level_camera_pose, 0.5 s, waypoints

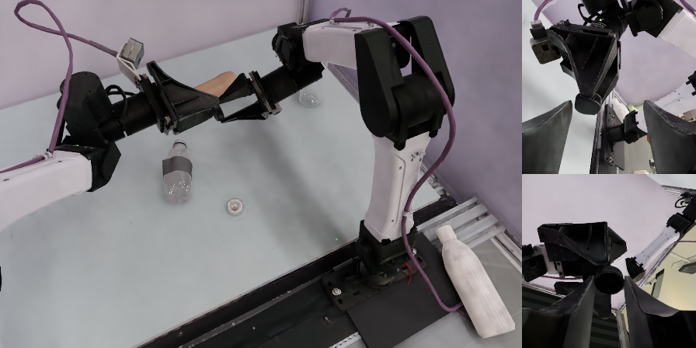R -69 500 482, -88 33 -34, 47 49 -74, 29. L -97 470 466, 84 -2 54, 27 -85 -45, 73. Camera 700, 0 83 56, 100 0 0
R483625370412533466547549426029 L476617367584498554527415455073

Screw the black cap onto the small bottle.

R482625370412533465548548426000 L477624367585502553527412460074
